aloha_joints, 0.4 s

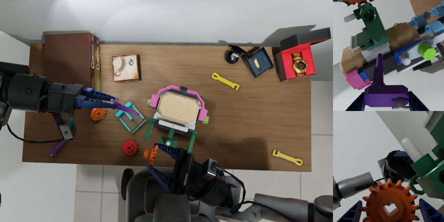R joints -20 -42 87 -101 134 62 95, 210 56 255, 50 76 42, 81 -23 -54, 60. L joints -34 62 -32 -71 149 86 -54, 350 165 282, -12 -97 -19, 41 13 -90, 42. Camera 292 5 858, 6 4 -100, 1 -100 -4
[-0.598, 1.087, -0.565, -1.240, 2.604, 1.508, -0.936, 0.41, -0.356, -0.741, 1.527, -1.759, 2.338, 1.078, 1.665, 0.59]

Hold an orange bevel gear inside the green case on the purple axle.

[-0.397, 1.097, -0.565, -1.343, 2.722, 1.447, -1.011, 0.28, -0.356, -0.741, 1.527, -1.759, 2.337, 1.078, 1.665, 0.46]
